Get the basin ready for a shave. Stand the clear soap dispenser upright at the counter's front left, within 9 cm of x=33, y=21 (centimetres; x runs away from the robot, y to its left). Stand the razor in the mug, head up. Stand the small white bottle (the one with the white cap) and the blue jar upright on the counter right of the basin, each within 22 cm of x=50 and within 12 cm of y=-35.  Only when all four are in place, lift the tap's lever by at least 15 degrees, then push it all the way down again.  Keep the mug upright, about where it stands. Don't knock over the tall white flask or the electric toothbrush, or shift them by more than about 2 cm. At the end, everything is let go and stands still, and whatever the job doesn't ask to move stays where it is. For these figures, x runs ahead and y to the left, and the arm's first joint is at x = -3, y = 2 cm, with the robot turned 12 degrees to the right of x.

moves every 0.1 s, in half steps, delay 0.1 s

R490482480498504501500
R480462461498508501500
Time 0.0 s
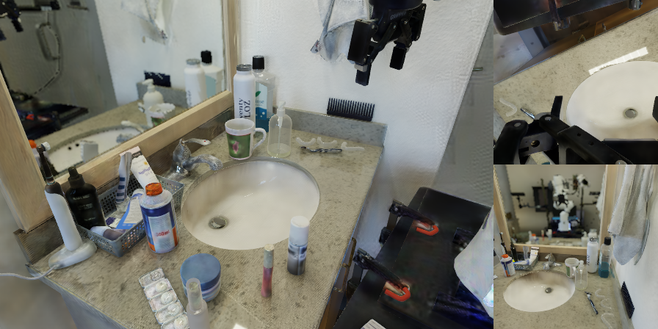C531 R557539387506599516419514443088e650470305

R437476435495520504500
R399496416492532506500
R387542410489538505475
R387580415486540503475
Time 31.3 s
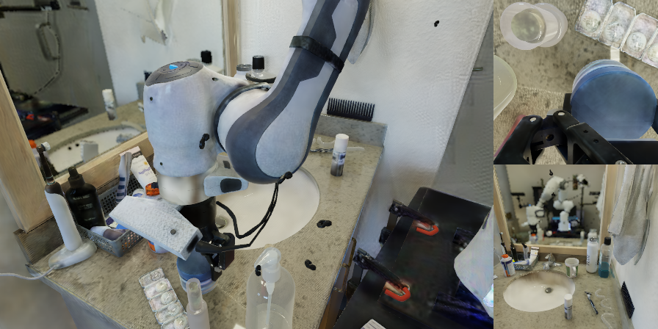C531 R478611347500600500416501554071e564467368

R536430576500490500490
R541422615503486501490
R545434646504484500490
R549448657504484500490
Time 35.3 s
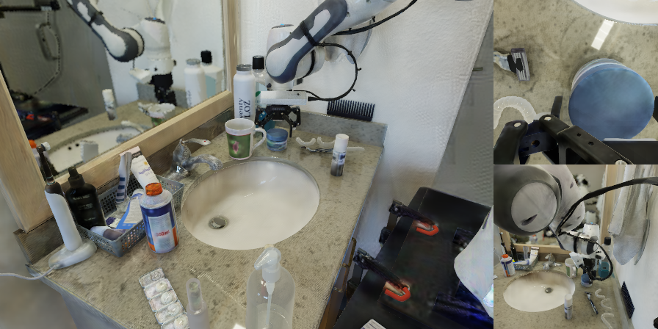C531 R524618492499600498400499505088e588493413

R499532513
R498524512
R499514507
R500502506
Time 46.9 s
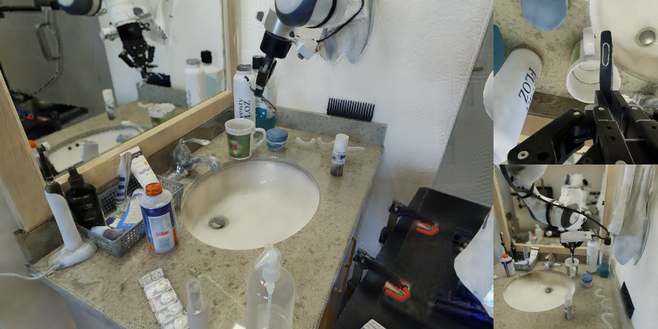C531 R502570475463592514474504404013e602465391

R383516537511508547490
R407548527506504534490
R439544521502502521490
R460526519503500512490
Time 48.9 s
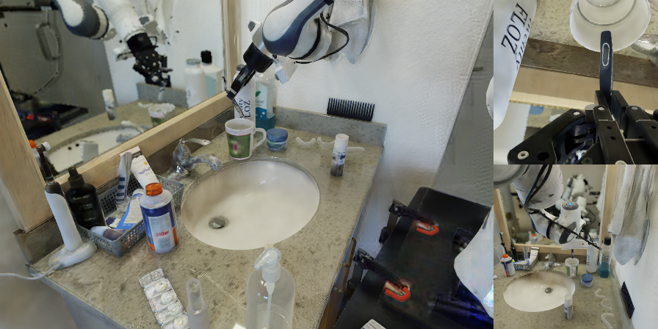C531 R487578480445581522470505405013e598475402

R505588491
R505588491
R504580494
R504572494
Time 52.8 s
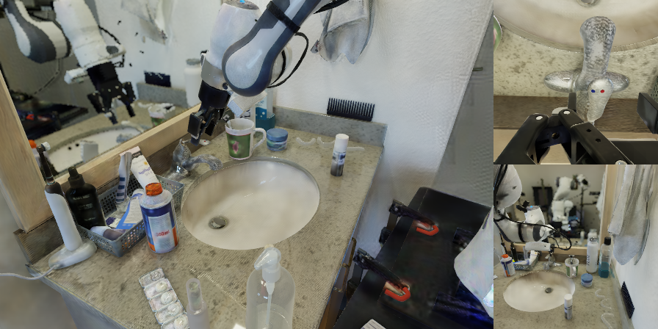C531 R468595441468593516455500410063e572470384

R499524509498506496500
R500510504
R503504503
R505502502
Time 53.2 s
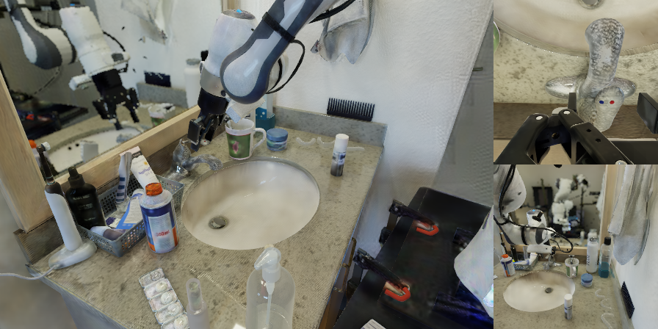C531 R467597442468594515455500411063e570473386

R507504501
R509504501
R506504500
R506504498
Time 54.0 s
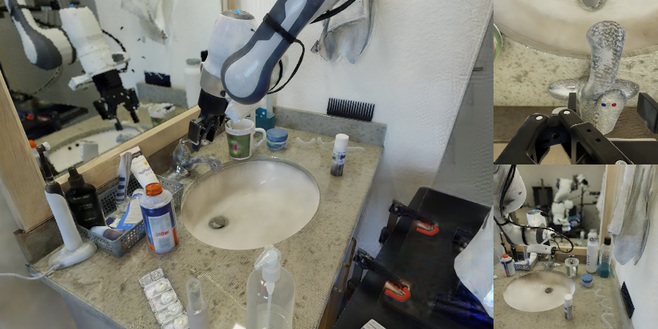C531 R468598442470594516453500412063e570473386

hold
hold
R499498498500498500460
R497500497500498500460
R497500497500498500460
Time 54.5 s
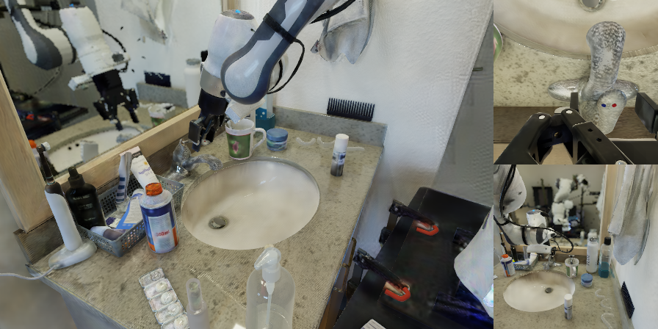C531 R468598442470594516453500412051e570473386

R497500497500500500460
R497500497500500500460
R498500496500500500467
R496494502496500495473
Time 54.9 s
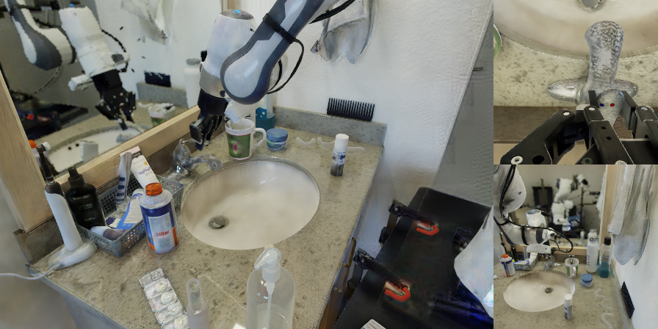C531 R468598442470594516453500412027e570473386

R493490503493500488473
R492486506491500482473
R490484506489500483490
R488484507489500483490
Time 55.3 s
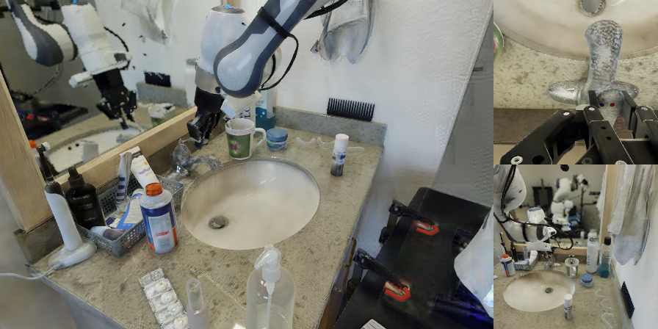C531 R467597442477597513453501412027e569474386

R488484507489500483490
R486484508486500482490
R484482509485500480490
R482482509483500481490
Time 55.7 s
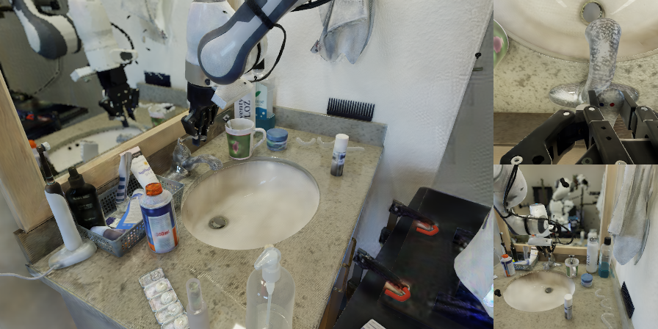C531 R466595443488599509452502412027e567477387

R480482510483498479490
R482484508484498483490
R482486508485498485490
R485490506487498490490
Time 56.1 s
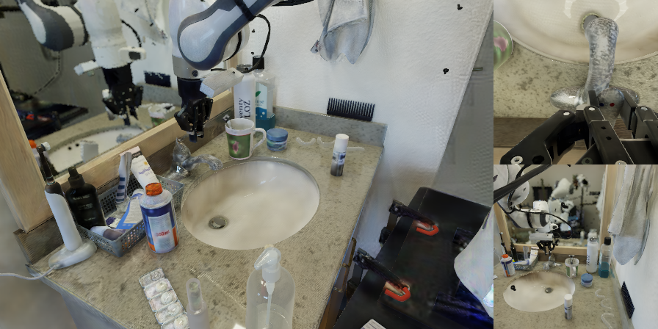C531 R464593444498600505452503412027e563481388

R487492505489498494490
R489494505490498497490
R491496504491498499490
R493498503492498501490
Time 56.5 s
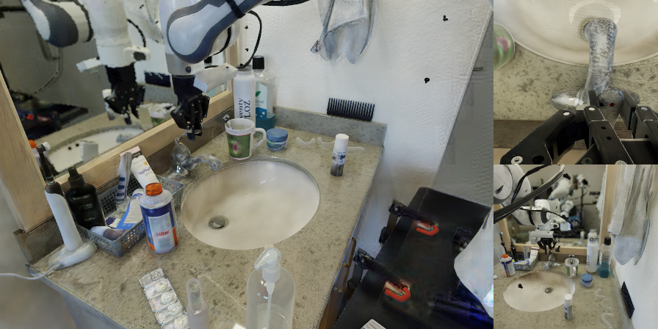C531 R463592444503600502452503412027e561484389

R493498503494498502490
R493498503495498504490
R494498502495498504490
R494500502
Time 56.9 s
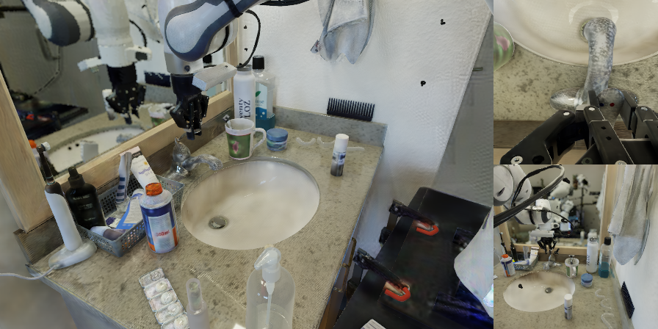C531 R463592445503600500452501412027e560485390

R496500502
hold
hold
hold
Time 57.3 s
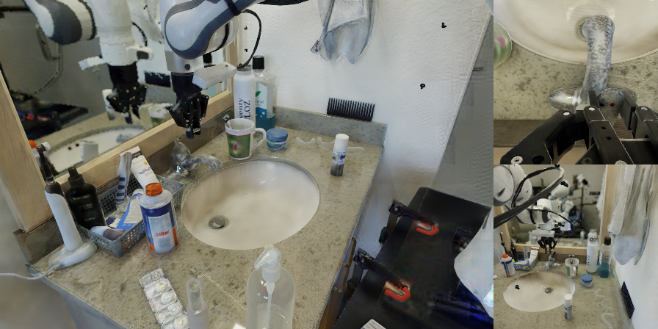C531 R463591445502600499452500412027e561484390

hold
R505506496506500508490
R510510494509500516490
R514512492510500520490
R518516491511500521490
R520518490513500521490
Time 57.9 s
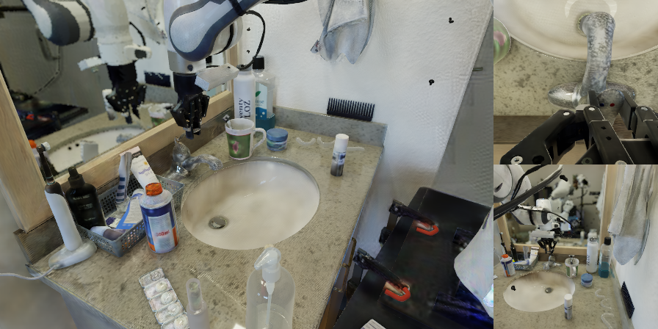C531 R463592445496600502453499412027e563482389

R521520489513502521490
R523522488514502523490
R525524487514502524490
R525526487514502524490
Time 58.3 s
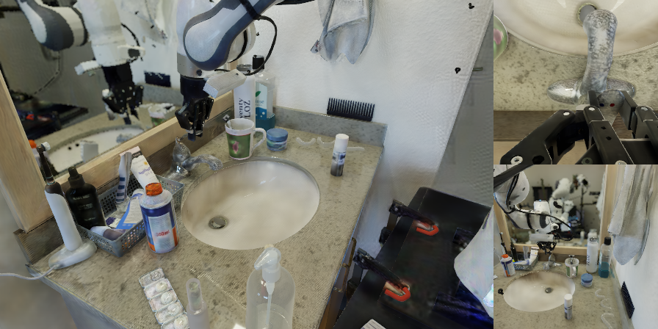C531 R464593444487599506453499412027e566477388

R525528487514502524490
R525530487514502524490
R525530487515502526490
R525532487515502526490
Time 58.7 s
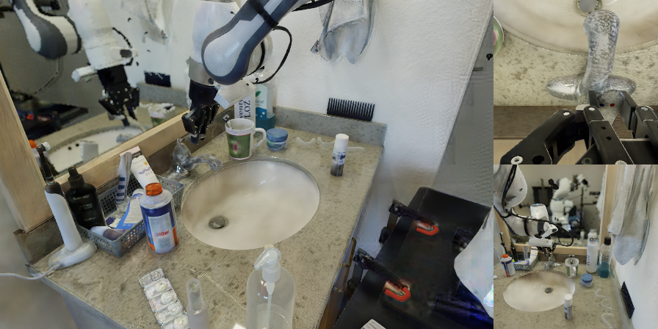C531 R466595443475596511453499412027e569474387

R523532488515504526490
R521532489514504524490
R521532489514504524490
R518526491511504517490
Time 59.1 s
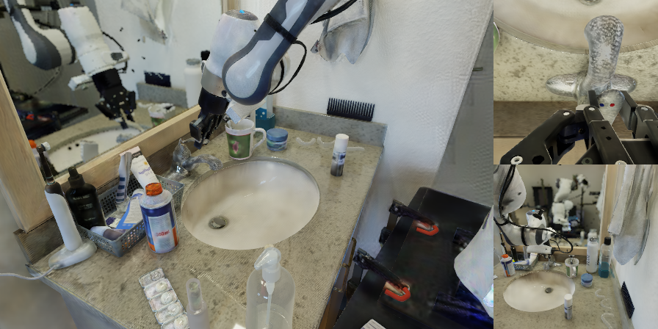C531 R467598442464592518454499411027e571473386

R514520492506504510490
R514520492
R514520492
R514520492
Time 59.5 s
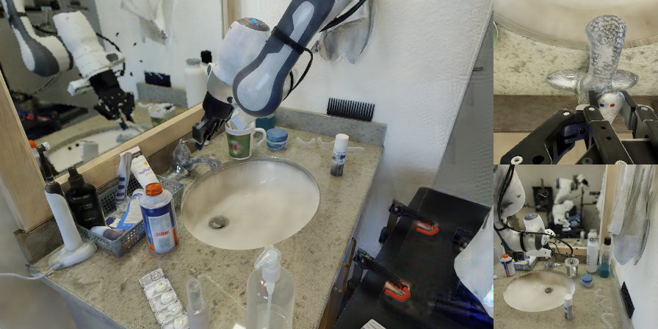C531 R467598442460589521453500411027e570473385

R514520492
R514520492
R514520492
R514520492
R514520492
R514520492
R514520492
R514520492
R507512495500502500522
R500502500500500500522
R500500500500500500522
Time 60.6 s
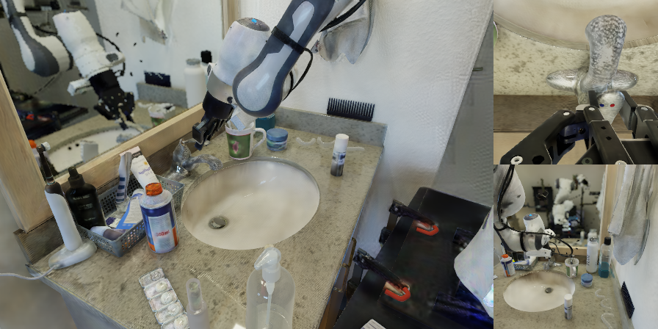C531 R467598443460589521453500412034e570473386

R498498496500500500514
R510478483498500501505
R521458472
R535430464
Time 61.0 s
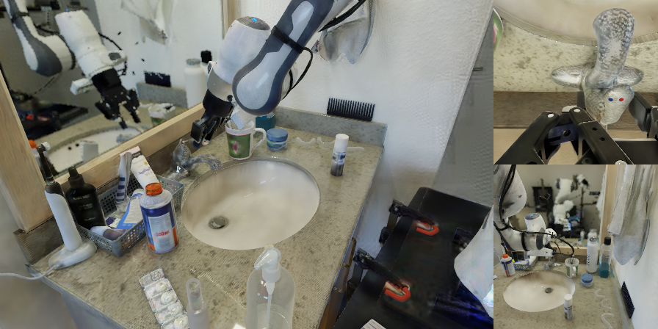C531 R467597444459589521453500412048e571472386

R552406457
R562404451
R567412447498500494500
R557444449498502494500
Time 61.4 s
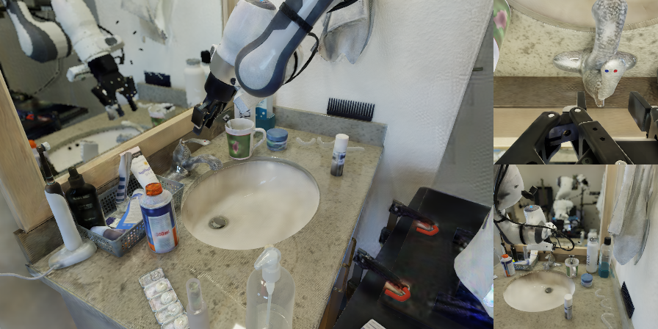C531 R469583444457588521454499411048e578467383

R546472453498502494500
R536492457498502494500
R530502462496502495500
R525502466
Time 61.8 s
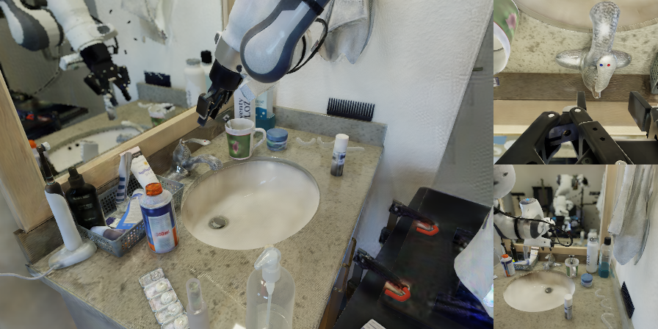C531 R473580441459588521454500411048e582462379

R521498472
R516496481
R509494490
R503496497
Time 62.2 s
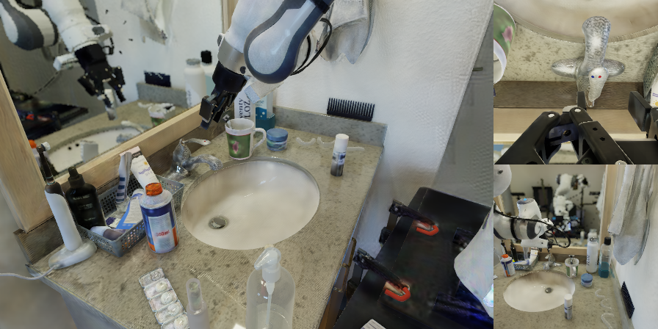C531 R475580438460589520454500411048e583461378

hold
R497502503
R494502502
R494504502
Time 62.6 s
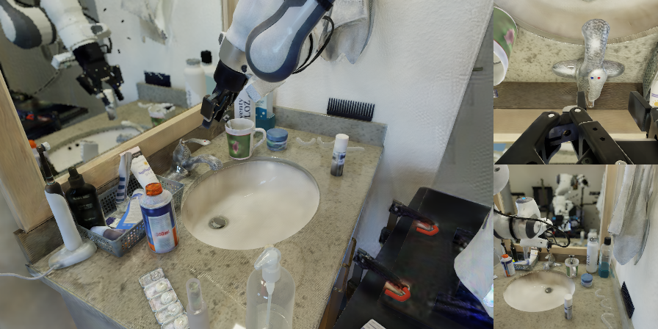C531 R476579438460589521453500412048e583460377

R494504502
R494504502
R494504502
R494502502
R494502502
R494502502
R494502502
R494502502
R494502502
R494500502
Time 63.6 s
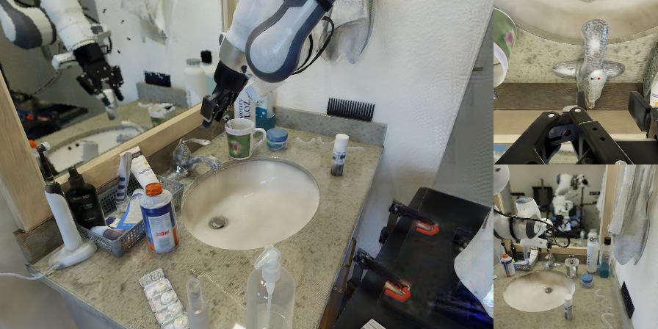C531 R476580438460589520453499412048e583461377

R496500502
hold
hold
hold
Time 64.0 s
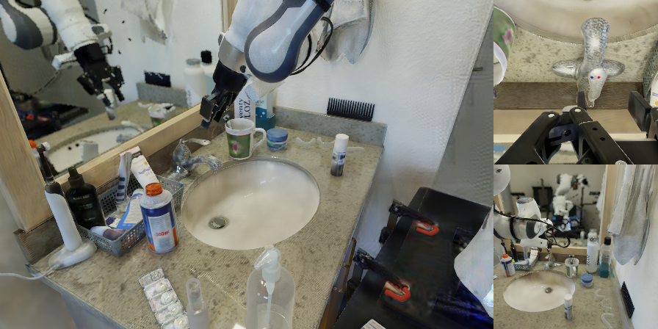C531 R475580438460589520453499412048e583461377

hold
hold
hold
hold
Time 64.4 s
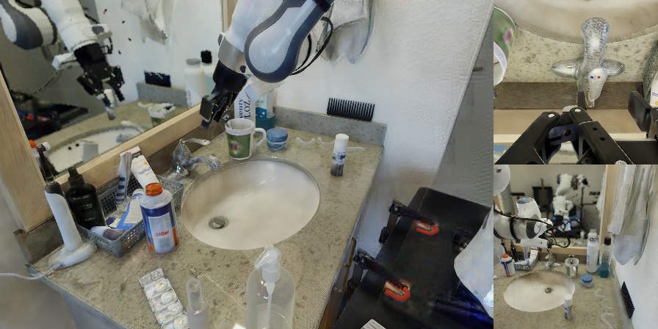C531 R475580438460589520453499412048e583461377

done
